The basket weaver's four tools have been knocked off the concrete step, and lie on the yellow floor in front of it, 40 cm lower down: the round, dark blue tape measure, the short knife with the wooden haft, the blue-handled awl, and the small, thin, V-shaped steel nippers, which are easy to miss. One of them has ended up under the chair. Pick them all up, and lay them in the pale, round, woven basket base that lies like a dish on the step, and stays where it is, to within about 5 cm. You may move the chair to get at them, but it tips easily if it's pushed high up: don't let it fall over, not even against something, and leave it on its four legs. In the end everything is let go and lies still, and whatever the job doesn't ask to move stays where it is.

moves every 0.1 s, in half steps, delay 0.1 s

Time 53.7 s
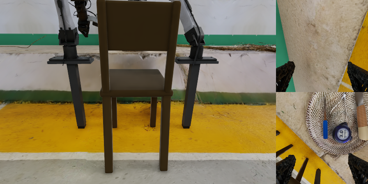C523 R492517550480597515565501576094 L412514544497586552509552415093

R517462492
R513464492
R509472495
R506488497
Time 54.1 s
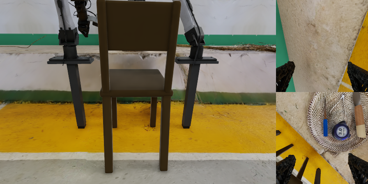C523 R493511548479596517565501576094 L412514544497586552509552415093

R504504499
R502510500
R500508502
R499506504
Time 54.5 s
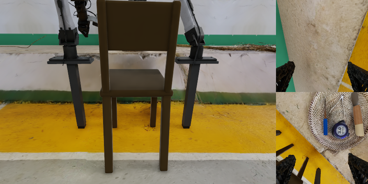C523 R493511548479596516565501576094 L412514544497586552509552415093

R499504504
R499504504
R498504502
R498504502
R498504502
R498504502
R498504502
R498504502
R498504502
R498504502
R498504502
R498504502
R498504502
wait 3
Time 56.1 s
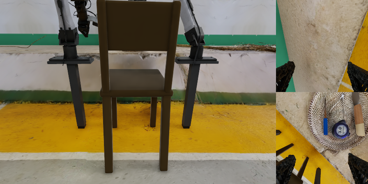C523 R493512548480597516565501576094 L412514544497586552509552415093

R498496502
hold
hold
hold
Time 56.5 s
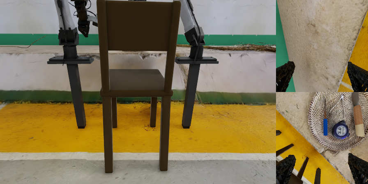C523 R493512548479596516565501576094 L412514544497586552509552415093

hold
hold
hold
hold
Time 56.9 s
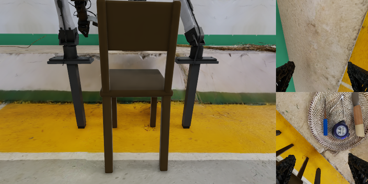C523 R493512548479596516565501576094 L412514544497586552509552415093

done
